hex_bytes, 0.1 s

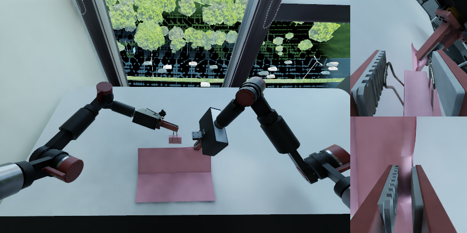R 90 589 308, -33 94 0, 0 1 100, 9. L 2 562 378, 94 24 -24, 0 -71 -70, 33. Base. Head 0 52. Camera 684, 0 79 61, 100 -1 0

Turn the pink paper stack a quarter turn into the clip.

800800800800800800FFF7FD7F37F480080080094F800800800800800
